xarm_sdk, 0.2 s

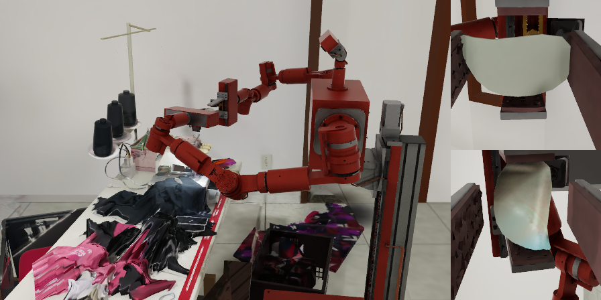R 422 -35 405, 31 95 0, 0 0 -100, 38. L 424 -20 405, -30 -94 -14, 95 -30 0, 42. Camera 124 1705 904, 13 -93 -34, -99 -14 0
right.set_servo_cartesian([421.7, -34.7, 405.2, -89.8, 0.2, -18.3])
right.set_gripper_position(344)
left.set_servo_cartesian([424.4, -19.7, 404.6, 178.7, 82.0, 71.2])
left.set_gripper_position(384)

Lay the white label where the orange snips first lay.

right.set_servo_cartesian([421.7, -34.7, 405.3, -89.8, 0.1, -18.2])
right.set_gripper_position(357)
left.set_servo_cartesian([424.6, -19.8, 404.6, 178.6, 82.0, 71.1])
left.set_gripper_position(330)
